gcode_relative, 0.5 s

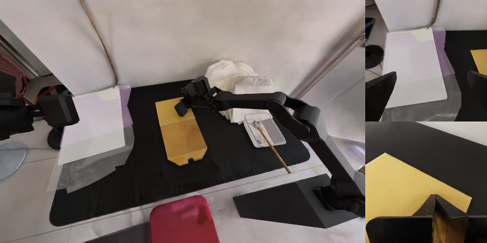R 551 11 15, 66 49 -57, 60 -80 0, 0. L 349 382 279, 75 -3 -66, -3 -100 1, 86. Camera 84 117 530, 54 -13 -83, -23 -97 1

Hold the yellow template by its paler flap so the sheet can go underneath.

T1 G91 G1 X-2.1 Y-7.1 Z-0.7
